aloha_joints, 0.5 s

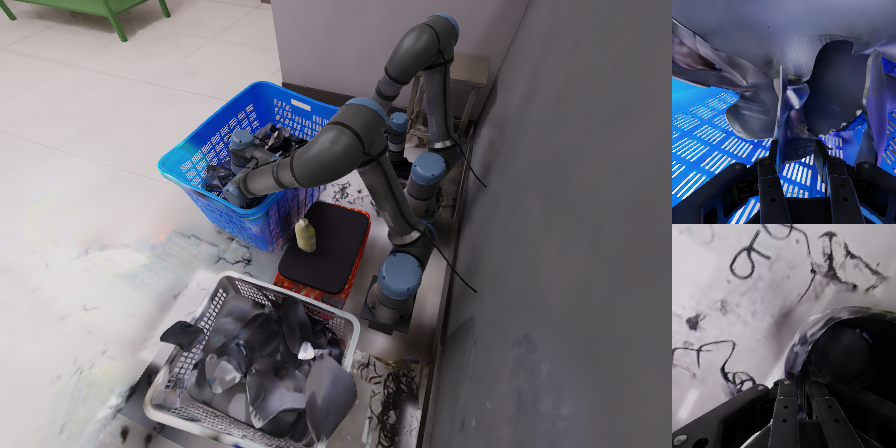R joints -110 -113 -134 154 -86 -144, 140 -443 133, -7 -4 -100, -84 -54 8, 7. L joints -98 -123 -95 -41 98 73, 671 38 244, 22 11 -97, -96 -14 -23, 36. Camera 41 641 1158, 20 -55 -81, -94 -35 0
[-1.712, -2.139, -1.653, -0.713, 1.710, 1.274, 0.41, -1.926, -1.969, -2.339, 2.693, -1.502, -2.510, 0.08]

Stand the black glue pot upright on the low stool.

[-1.717, -2.025, -1.624, -0.862, 1.710, 1.265, 0.41, -1.667, -1.847, -2.365, 2.576, -1.519, -2.211, 0.00]
